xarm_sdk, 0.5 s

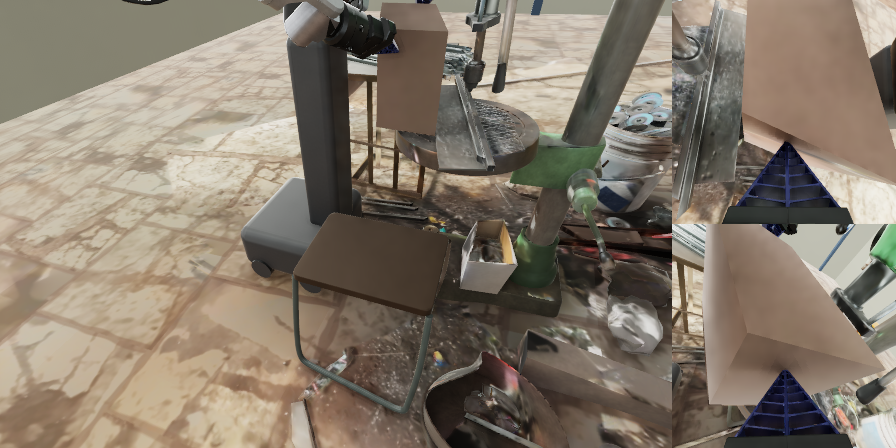R 215 -112 241, 34 86 -37, 85 -11 51, 0. L 196 198 266, -6 -68 -73, -92 -24 30, 0. Camera 490 -1086 498, -34 69 -64, 91 40 -6
right.set_servo_cartesian([214.8, -111.6, 241.4, 126.2, -50.6, 129.0])
right.set_gripper_position(0)
left.set_servo_cartesian([196.1, 198.1, 266.4, 157.3, -38.1, -60.7])
left.set_gripper_position(0)

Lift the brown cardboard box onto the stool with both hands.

right.set_servo_cartesian([206.2, -92.2, 264.4, 121.7, -53.0, 134.4])
left.set_servo_cartesian([194.8, 185.5, 277.1, 156.3, -40.2, -60.4])
